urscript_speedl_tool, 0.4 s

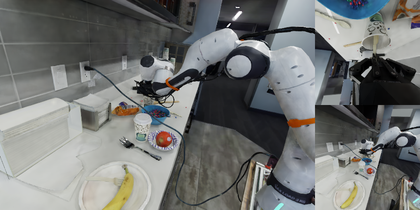R -15 336 1013, 7 66 75, -100 3 6, 8. Camera 484, 5 40 91, 99 -11 0

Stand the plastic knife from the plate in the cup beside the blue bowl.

speedl(in_tool([0.026, 0.000, 0.017, 0.00, 0.00, 0.00]), a=5)
rq_move(255)
